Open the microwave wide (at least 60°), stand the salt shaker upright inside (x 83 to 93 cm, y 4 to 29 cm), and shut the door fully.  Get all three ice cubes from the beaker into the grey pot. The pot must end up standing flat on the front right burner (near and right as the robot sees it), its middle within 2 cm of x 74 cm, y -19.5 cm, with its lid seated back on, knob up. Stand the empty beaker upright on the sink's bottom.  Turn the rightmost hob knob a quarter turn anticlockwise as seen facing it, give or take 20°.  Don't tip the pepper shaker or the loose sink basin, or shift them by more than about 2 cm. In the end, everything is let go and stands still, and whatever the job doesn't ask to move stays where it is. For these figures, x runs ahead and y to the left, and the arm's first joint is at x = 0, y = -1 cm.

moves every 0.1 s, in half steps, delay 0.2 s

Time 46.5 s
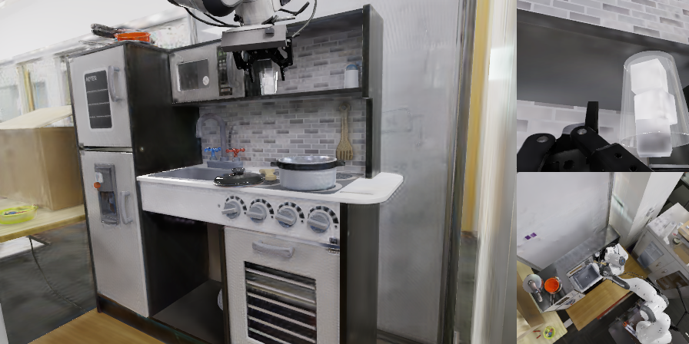C510 R509477463518571568403500525077e434409326

R499498502500500500460
R499498502500500500460
R499498502500500500460
R499500502500500500460
R499500502500500500460
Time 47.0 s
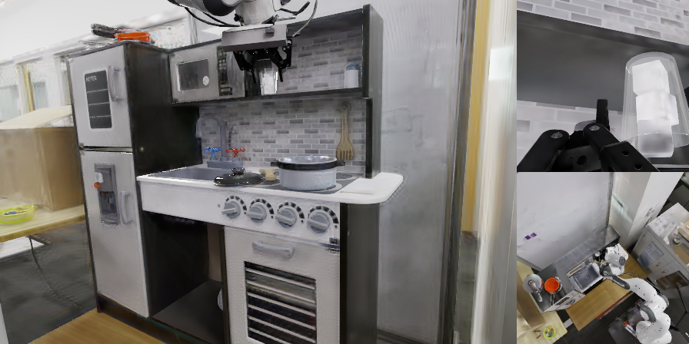C510 R509476462518571568403500525056e434408326

R499500502500500500460
R499500502500500500460
R499500502500500500460
R498490495
R497478490
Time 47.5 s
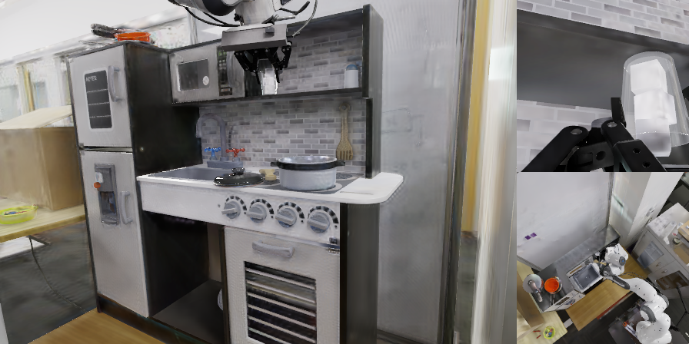C510 R509476462518571568403500525047e433408325

R489476466
R485480443
R479490409
R475500384
R491526375
R508548375500494494490
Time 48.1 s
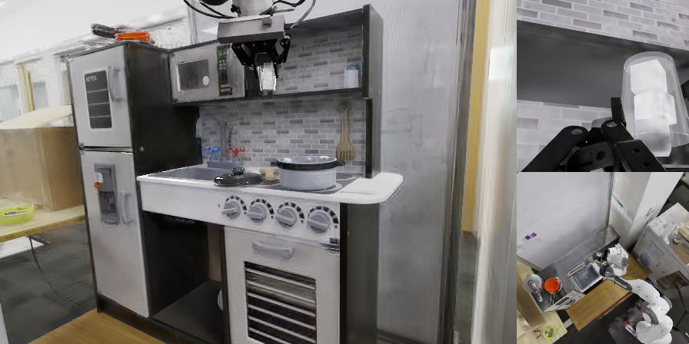C510 R507474454516572568404497526047e431404319

R536578385501492492490
R557598399503490493490
R573608412505490493490
R582612428508488495490
R580600445511490493490
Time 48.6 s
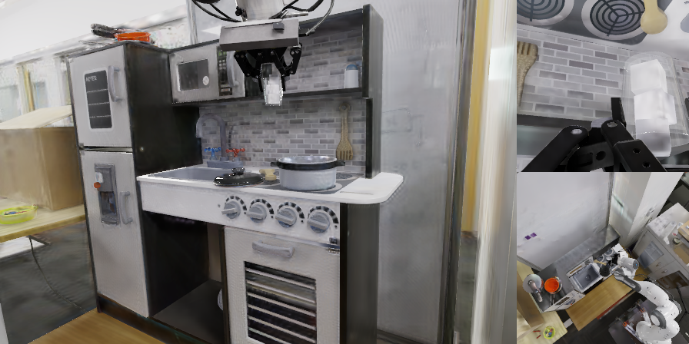C510 R513489429514575565403499523047e433401308

R576586458513490494490
R562560478513492494490
R552536492514492492490
R541510509512494492490
R534494519510496491490
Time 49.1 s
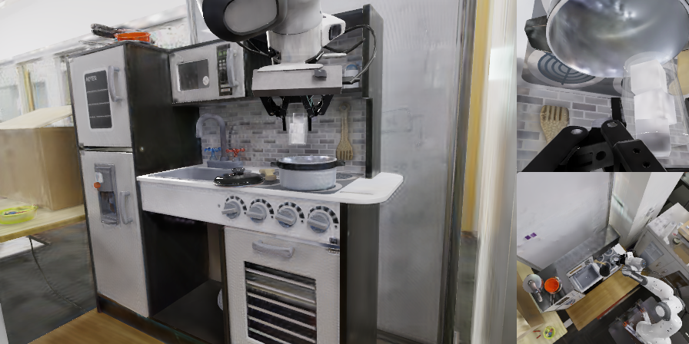C510 R522508416510575566402497519047e443409301

R528486523510498491490
R524484522508498490490
R523486519508498490490
R523488517508498490490
R520490514507498494490
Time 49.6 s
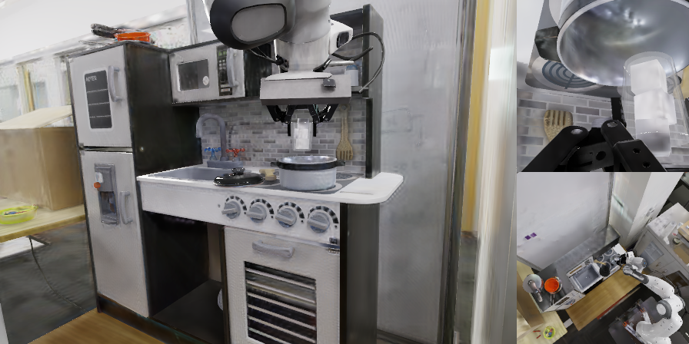C510 R524508417511574567402498518047e446411300

R515496510506498496490
R509498503
R504500501
hold
hold
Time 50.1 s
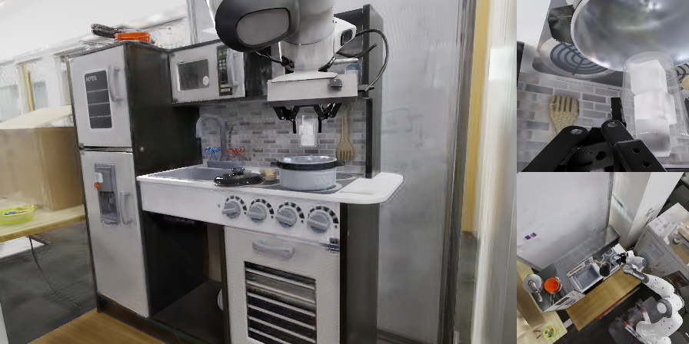C510 R527507418512571570401500517047e448413299

R496498500
hold
hold
R499500497
R499500497
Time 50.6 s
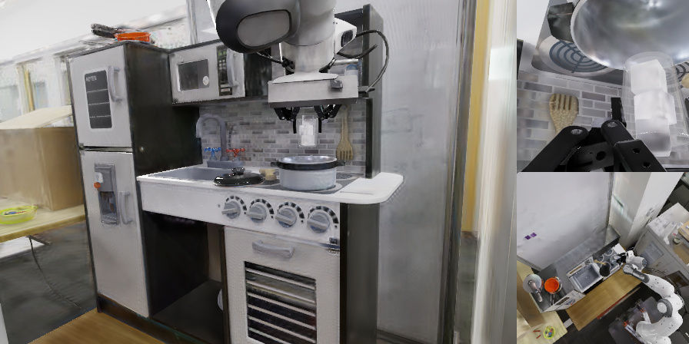C510 R526507419512570570401500517047e448414299

R500500496
R499500497
R499500497
R499500497
R499500497
R499500497
R499500497
R499500497
R497504497500506506490
R494508498502512511490
R491516501507524526490
R487524506512534536490
R486530510517546547490
R486536514520554555490
R484538520523558560490
R485536524524558562490
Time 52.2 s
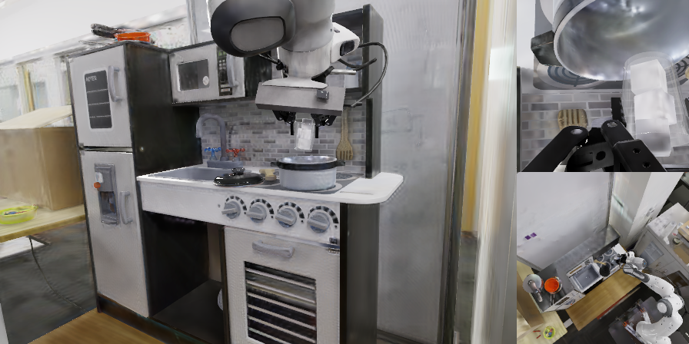C510 R525510418512569571409480535047e449414299

R484522526527558565490
R488510527529558566490
R490496528531558567490
R490488526532556568490
R493488525534554568490
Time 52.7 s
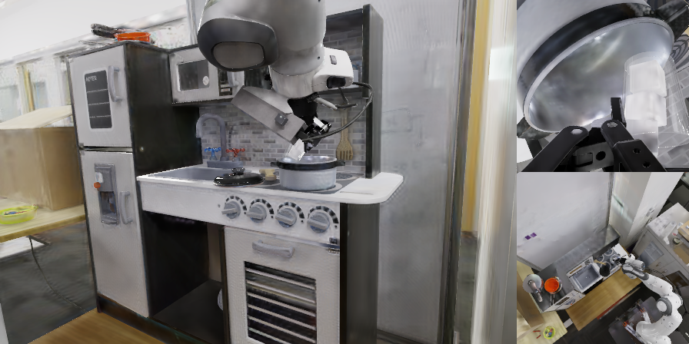C510 R522514421513565575440445557047e451417299

R495490524534554570490
R498496523535552573490
R502498524537550573490
R508496524539550574490
R513492522539550574490
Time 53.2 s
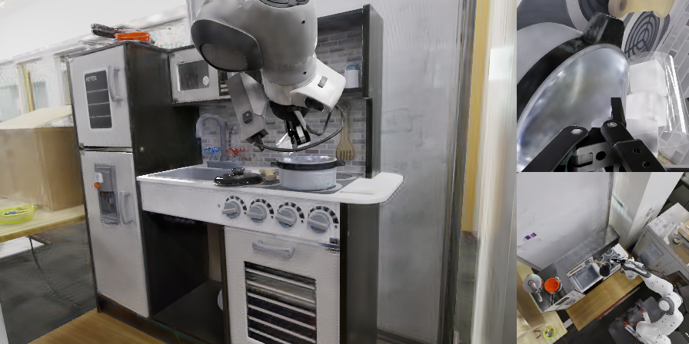C510 R519513424513557581487420558047e453421296

R519488518540548577490
R523484513540546577490
R526484510541544579490
R527484508541542579490
R525490507543538580490
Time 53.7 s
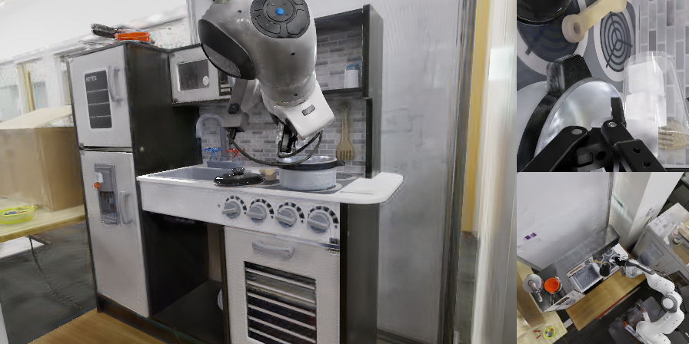C510 R520513425514547587537416540047e458428291

R523494507545536581490
R523496507544532576490
R522498508542530569490
R520494510537524556490
R517490511530518545490
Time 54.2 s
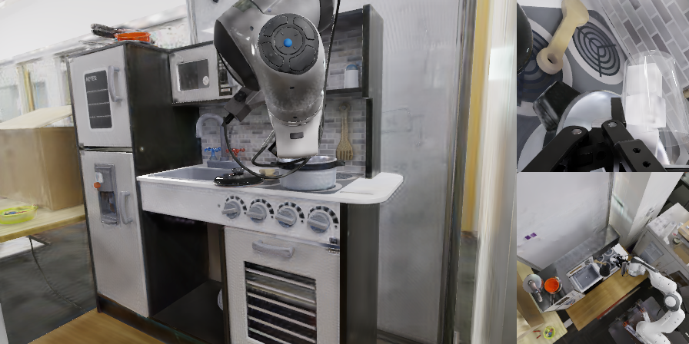C510 R523515424515537592576436514047e460434287

R515484512525512531490
R513480511518508520490
R511480511516506514490
R509480510513506511490
R509480510513506511490
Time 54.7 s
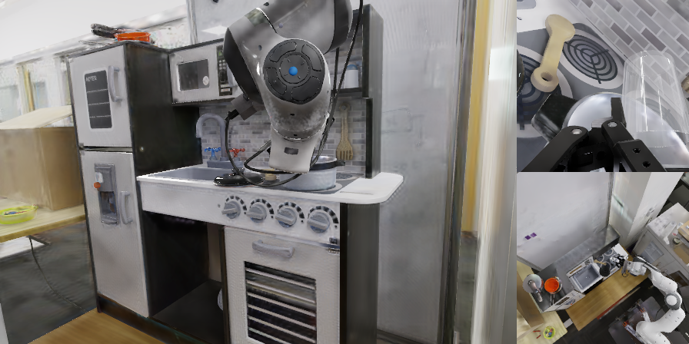C510 R524516424515532593585447504047e462439285

R508486507512504509490
R505492504509502505490
hold
hold
hold
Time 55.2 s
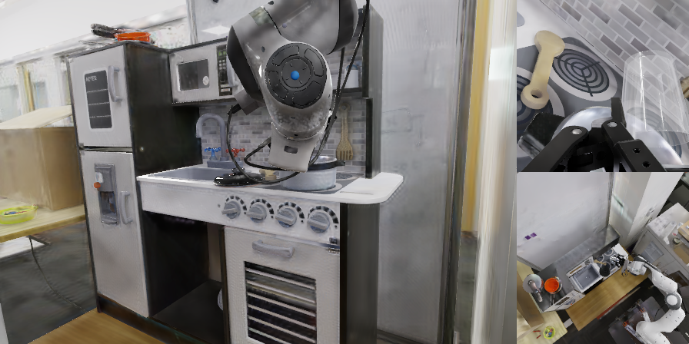C510 R525513425516527595588452499047e462440284

hold
hold
hold
hold
hold
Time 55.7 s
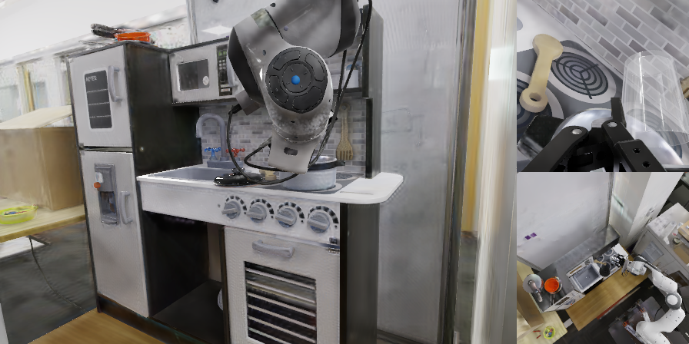C510 R525513425516526595588452499047e463441283

hold
R498500499495496492490
R496496500491494484490
R491490501484486468490
R489484502479478454490
R482478502471472440490
R478478501465466429490
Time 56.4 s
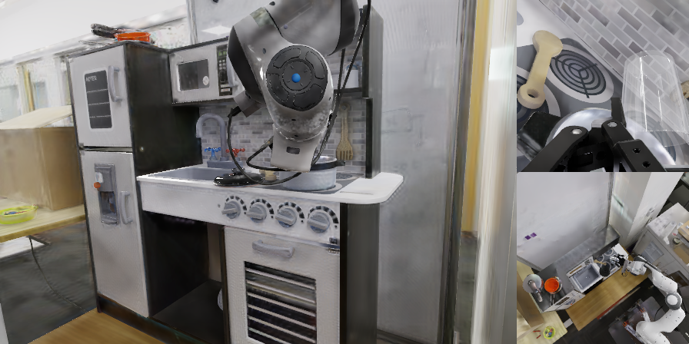C510 R525512426515527595582443503047e462439284

R475480497460464423490
R475480493457464420490
R476482491457464420490
R477482487455464419490
R474488490455464419490
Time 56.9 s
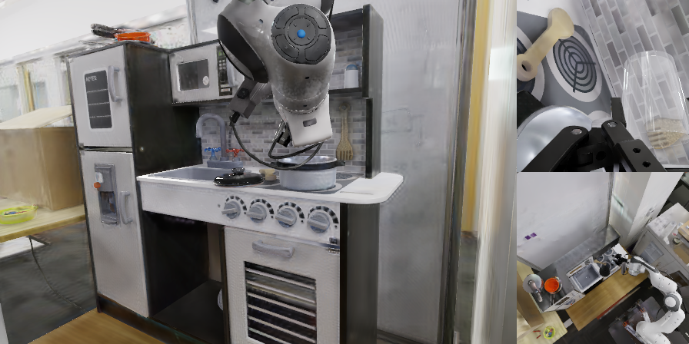C510 R522505428510537592546416528047e458430289

R470490493455466419490
R455500507457466422490
R444508520458466424490
R428518533458466429490
R420524543459466431490
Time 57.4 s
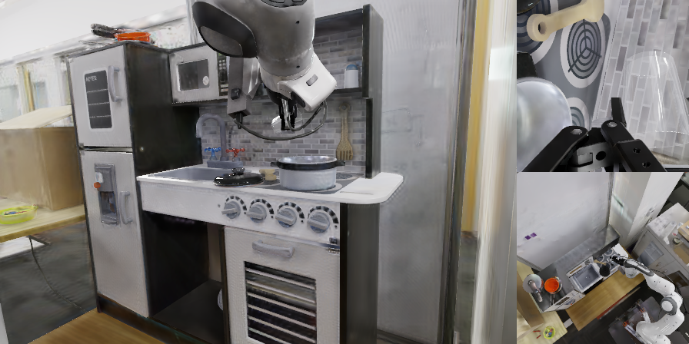C510 R516502431511550586496414551047e452420297

R416526548459468433490
R417524550461468434490
R420520549461468434490
R424514550462468435490
R426510549463470433490
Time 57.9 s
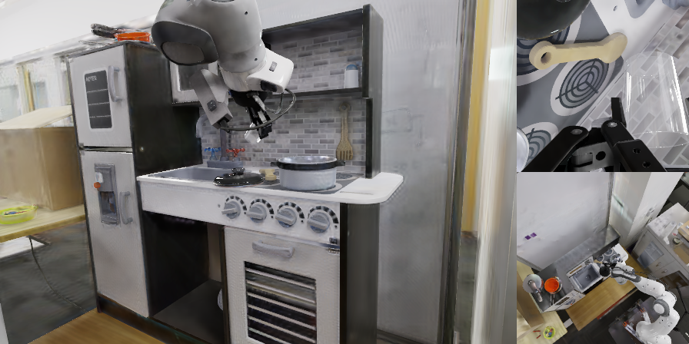C510 R498507444515563576455435562047e445414312

R426506549465470434490
R426502549466468432490
R425500551468468432490
R432512558472470438490
R434526567474472443490
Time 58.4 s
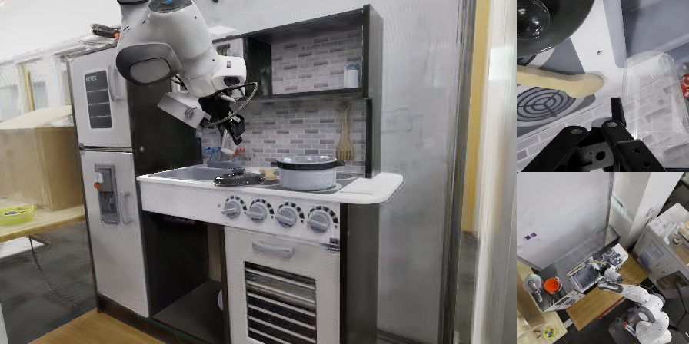C510 R481513456524571566425471560047e428410334

R449558573481478454490
R464588578487484465490
R481614580494492476490
R498634580497498484490
R513632573500500487490
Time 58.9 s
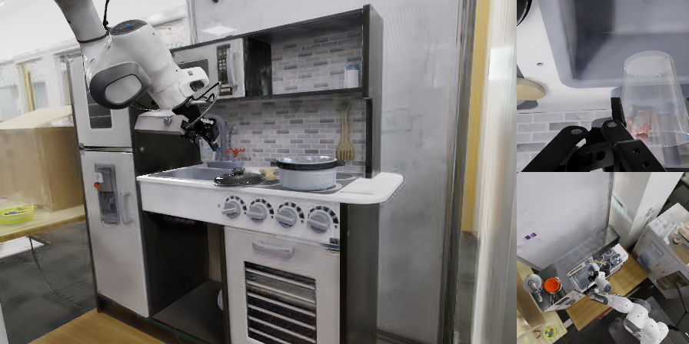C510 R465522468531573561413496550047e410415352

R519622569502502490490
R522594555503502491490
R523568543505502491490
R520536533507502492490
R516516525507502492490
